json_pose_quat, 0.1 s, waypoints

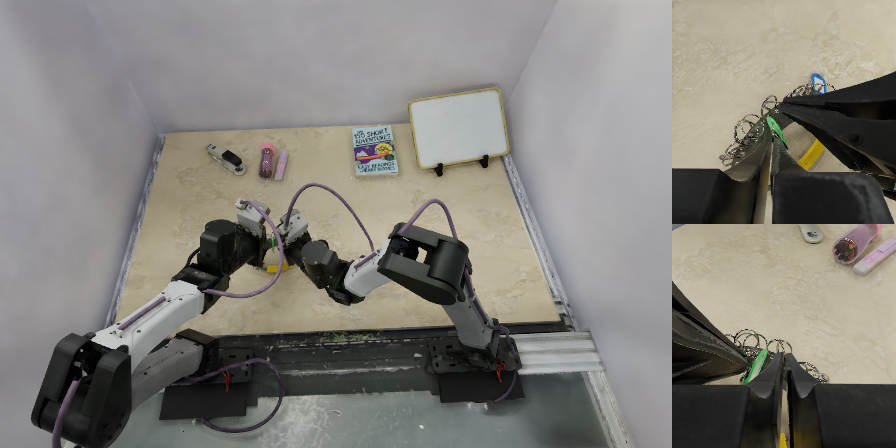R 298 141 92, 78 61 -11, 62 -79 1, 2. L 278 173 98, 75 -44 -49, -47 -88 5, 2. Camera -149 13 879, 52 -2 -86, -4 -100 -1
{"right": {"position": [0.298, 0.141, 0.092], "rotation": [0.215, -0.704, -0.246, -0.631], "gripper": 0.002}, "left": {"position": [0.278, 0.173, 0.098], "rotation": [0.146, 0.841, -0.198, 0.482], "gripper": 0.002}}

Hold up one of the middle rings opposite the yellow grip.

{"right": {"position": [0.299, 0.141, 0.092], "rotation": [0.217, -0.704, -0.242, -0.632], "gripper": 0.000}, "left": {"position": [0.281, 0.172, 0.102], "rotation": [0.148, 0.839, -0.198, 0.485], "gripper": 0.000}}
